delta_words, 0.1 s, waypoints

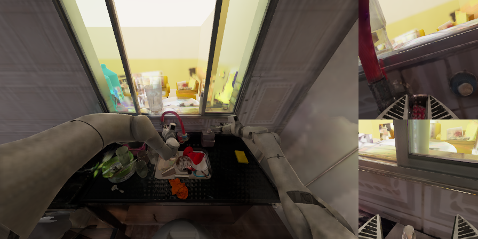R 310 504 684, -34 42 84, 92 0 38, 99. L -108 547 730, -20 22 96, 94 33 12, 23. Base. Camera 743, 0 55 84, 100 0 0

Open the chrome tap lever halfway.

R away 1 tipaway 0 open 1 L left 1 down 6 away 4 tipnear 1 cw 5 tipleft 8 close 1 B500500500
